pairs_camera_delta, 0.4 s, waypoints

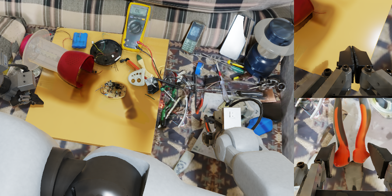R 208 116 1121, 0 2 100, 100 -1 0, 50. L -332 14 1145, 48 34 81, 22 85 -48, 4. Camera 1121, 0 -50 -87

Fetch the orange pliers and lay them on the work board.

R: position x=-100 y=-22 z=+1 rotation rx=+0.1 ry=-12.2 rz=-20.7 grip=-11 | L: position x=-1 y=+1 z=+1 rotation rx=-0.1 ry=+0.3 rz=+0.4 grip=-1
